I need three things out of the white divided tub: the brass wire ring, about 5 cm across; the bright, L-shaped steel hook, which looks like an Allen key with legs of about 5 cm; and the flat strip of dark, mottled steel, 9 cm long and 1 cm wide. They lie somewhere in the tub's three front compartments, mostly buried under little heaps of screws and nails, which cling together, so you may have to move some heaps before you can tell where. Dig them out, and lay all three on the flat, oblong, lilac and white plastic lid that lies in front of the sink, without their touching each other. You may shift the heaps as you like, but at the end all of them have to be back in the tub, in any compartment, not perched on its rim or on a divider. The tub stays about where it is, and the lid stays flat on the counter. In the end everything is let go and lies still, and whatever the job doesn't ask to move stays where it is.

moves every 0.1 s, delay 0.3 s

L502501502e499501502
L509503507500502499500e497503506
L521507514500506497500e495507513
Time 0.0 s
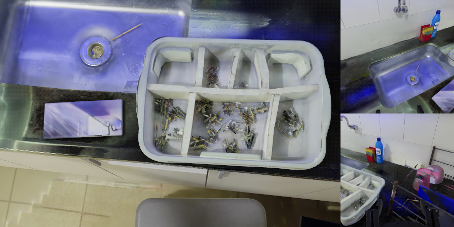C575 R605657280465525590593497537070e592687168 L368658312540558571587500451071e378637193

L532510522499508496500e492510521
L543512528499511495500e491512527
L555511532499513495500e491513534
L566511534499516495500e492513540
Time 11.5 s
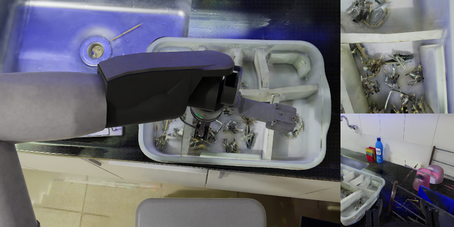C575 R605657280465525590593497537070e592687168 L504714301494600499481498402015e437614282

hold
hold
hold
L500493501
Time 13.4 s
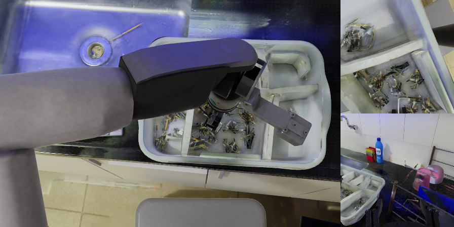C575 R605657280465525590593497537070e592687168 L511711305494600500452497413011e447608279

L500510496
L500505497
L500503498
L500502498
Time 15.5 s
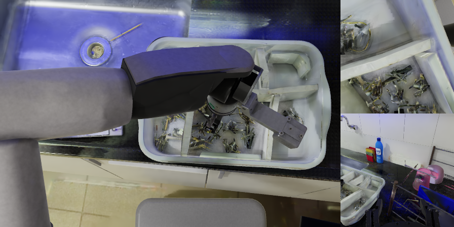C575 R605657280465525590593497537070e592687168 L511717305494600500451497413002e444615283

L507488496493500487499
L504483498494499490499e476506499
L501477500496499493499e481500496
L501484501499500496499
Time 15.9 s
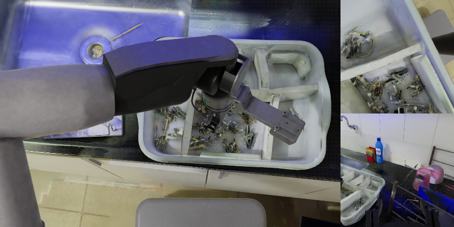C575 R605657280465525590593497537070e592687168 L514713303507599493450497413002e438615283

L500493502
L500498500
L500498501
L500498502
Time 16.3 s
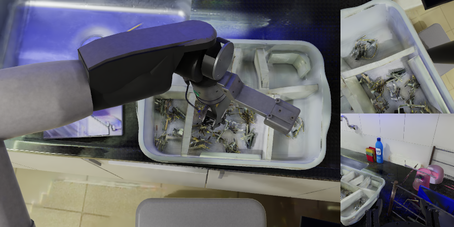C575 R605657280465525590593497537070e592687168 L514708303515598488451497413002e432616282

L500498501
hold
hold
hold
hold
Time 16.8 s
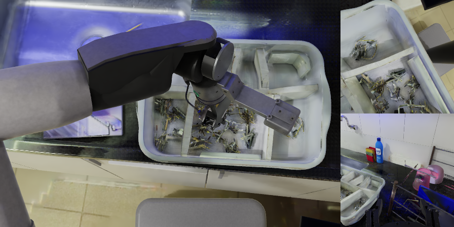C575 R605657280465525590593497537070e592687168 L514707303515598488450497413002e431616282

L491485503
L482470505500499501499
L463473510502493504499
L447485510503488507499
L438495508503487508499
L438498507503488507499e473482474
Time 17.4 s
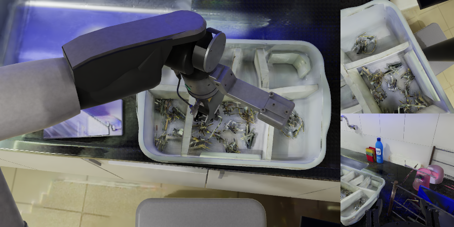C575 R605657280465525590593497537070e592687168 L509701304514598488452496412002e427612279

L438500506502488507499e476483474
L437499508503488508499
L439507507502488507499
L441514506502489507499
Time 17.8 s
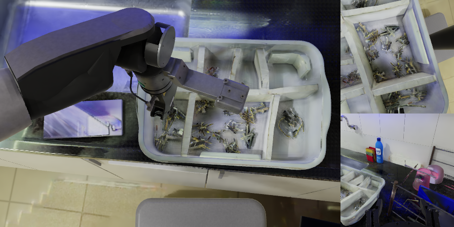C575 R605657280465525590593497537070e592687168 L485698308505600494468496405002e415607270

L449529505501492505499
L456540504500496502499
L475537499e481527504
L492527496e487526507
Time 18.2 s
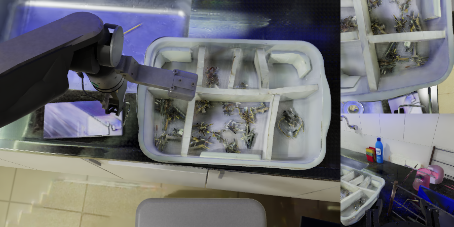C575 R605657280465525590593497537070e592687168 L461702312496600498484498401002e406606263

L503514496
L502506497
hold
hold
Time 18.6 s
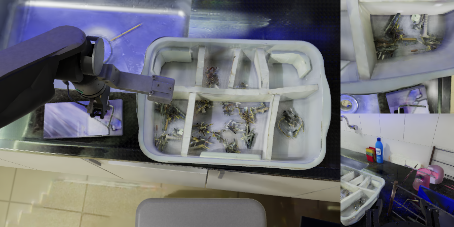C575 R605657280465525590593497537070e592687168 L452713313494600498486497401002e400613264

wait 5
L502504502
L505507504
L504505503500500500514
L502502501500500500513e499505502
L500500501500500500510
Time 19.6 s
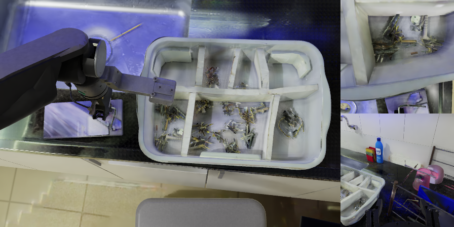C575 R605657280465525590593497537070e592687168 L453715313495600498486497401002e400615265

hold
hold
hold
hold
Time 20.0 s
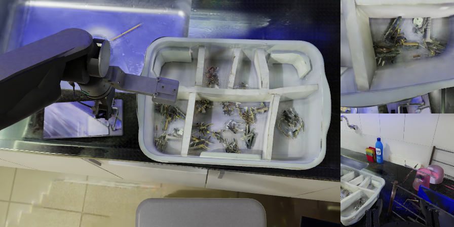C575 R605657280465525590593497537070e592687168 L454716313495600498486497401014e400616266

L500493500
L500486500
L504469502
L507457502
L518460503502506500500
L527470501501512499500
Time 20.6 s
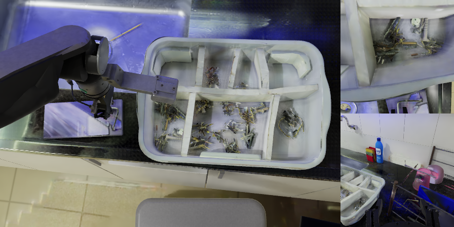C575 R605657280465525590593497537070e592687168 L454713312495600496486496401014e401614265

L539484497500520498500
L546493496500526498500
L550499493498529498500e536487516
L551500493498528498500e541486516
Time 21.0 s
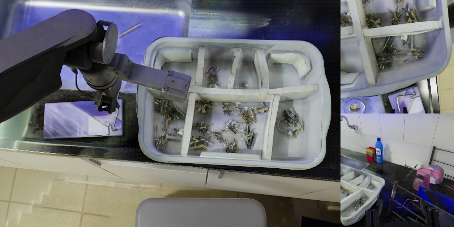C575 R605657280465525590593497537070e592687168 L462699312496600497474496404014e405608264

L550499496500528499500
L552499494500528498500
L552501493499528498500
L552500493498528498500e547494510
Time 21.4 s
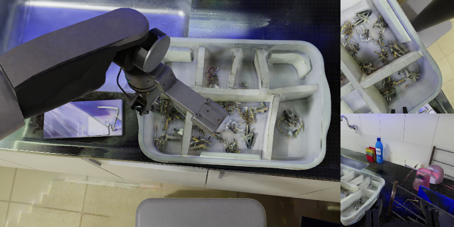C575 R605657280465525590593497537070e592687168 L482698309498600496438496422014e418604270

L553500493498528498500e550494507
L551499496500528499500
L550501495500528498500
L549504493499528498500
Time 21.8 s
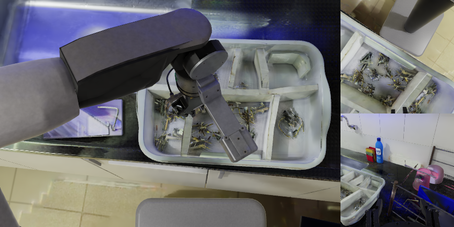C575 R605657280465525590593497537070e592687168 L504698305500600494411497454014e434604275

L537514493499520498500
L528524494499512499500e529513505
L513518495499505500500e518506502
L504507498
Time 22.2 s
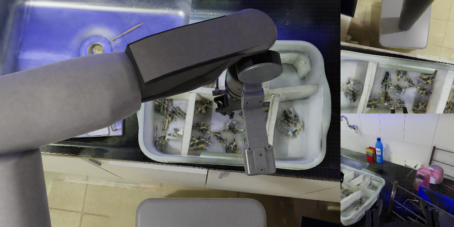C575 R605657280465525590593497537070e592687168 L523699303500600494400499491014e450607278

hold
hold
hold
L501514498502500500500
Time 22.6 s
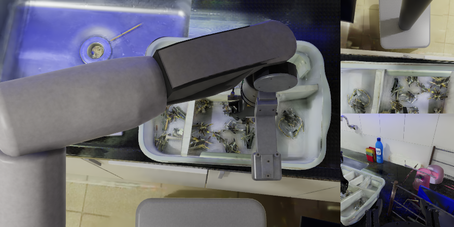C575 R605657280465525590593497537070e592687168 L528704301500600493400500499014e457610279

L501528495504499500500
L498529492
L498521494
L499512498e496513507
L499509498e495513507
L501505497
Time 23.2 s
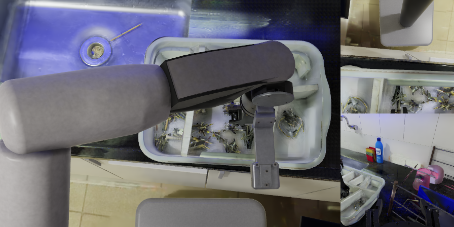C575 R605657280465525590593497537070e592687168 L528713301500600497400500498014e458611280

L500502498
hold
hold
hold
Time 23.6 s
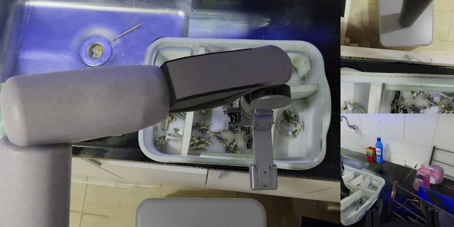C575 R605657280465525590593497537070e592687168 L528716300500600497400500498014e457615282

L500503499
L500506499
L500505499500500500486
L500503499500500500486
L500502499500501500493e497506503
L500502499500501500493e497506503
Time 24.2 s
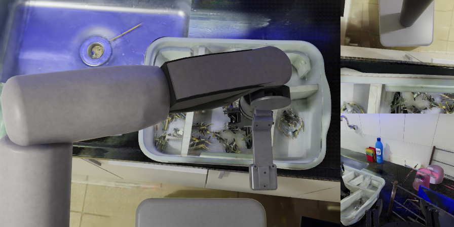C575 R605657280465525590593497537070e592687168 L528717300500600497400500498011e457615282

L500502498499500500493
L499502499
L499499499
L499496499
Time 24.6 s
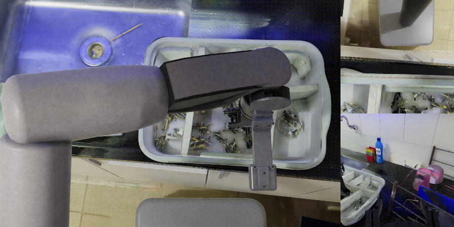C575 R605657280465525590593497537070e592687168 L528717300501600497400501498008e456616283

L499496499493500500493
L499496500487500499493
L500498504486499499493
L499499503486499499493
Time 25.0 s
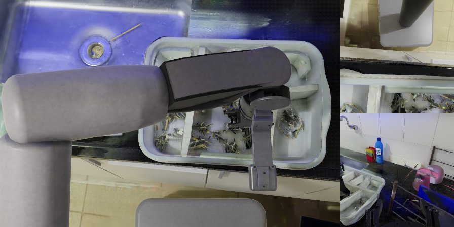C575 R605657280465525590593497537070e592687168 L528716299500600494400500499008e456617283

L499496503497499489493
L500494503508499478493
L498490499508499475493
L501490498504499475493
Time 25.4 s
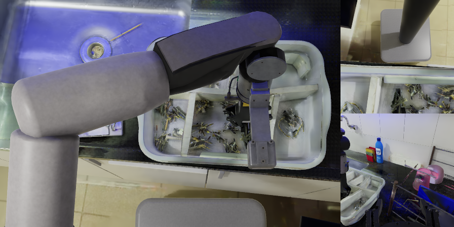C575 R605657280465525590593497537070e592687168 L528715300503597477400503498008e454623285

L503493499503499476493
L503495498503499476493
L502487498501499486493
L501479499499499496493
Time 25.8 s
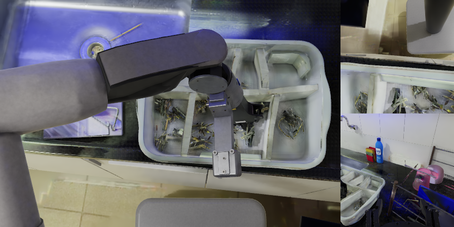C575 R605657280465525590593497537070e592687168 L529713300538592486407538499008e434622285

L503482502
L501491503
L500497501
L500498501
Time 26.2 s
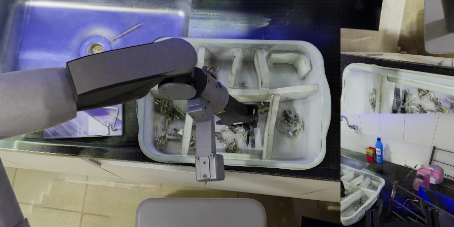C575 R605657280465525590593497537070e592687168 L530708299553584487415553498008e424624283

L500498502
L500498502
L500498502
L500499502
L500499501
hold
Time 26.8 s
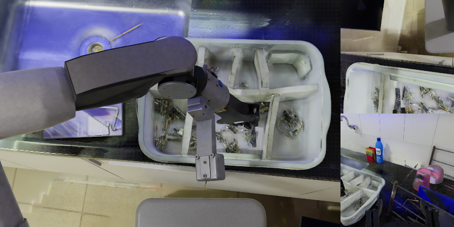C575 R605657280465525590593497537070e592687168 L530707300553584487415553498008e423623283

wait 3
L487487502
L474473505
L464474507497489502493
L460483506494479505493
L455494504493476507493
L454498504493475507493
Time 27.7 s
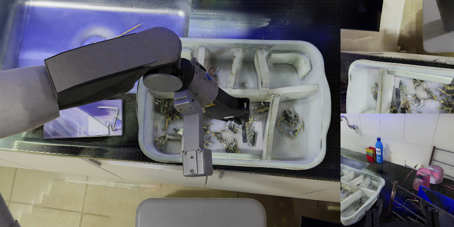C575 R605657280465525590593497537070e592687168 L523700301553584488415552495008e418621279

L452500503492474507493
L452500503492474507493
L452500504492475507493
L453500504492475506493
